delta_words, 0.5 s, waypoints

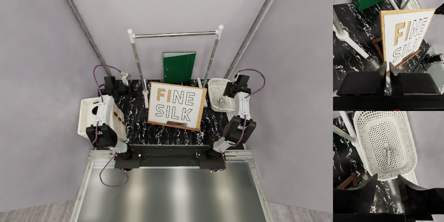R 457 735 573, 23 71 66, 94 0 -33, 51. L -219 678 540, 73 45 51, 69 -45 -57, 4. Camera 959, -2 86 51, 100 2 0

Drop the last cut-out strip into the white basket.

R right 1 up 1 near 3 tipaway 0 close 1 L right 1 near 1 tipaway 0 open 1
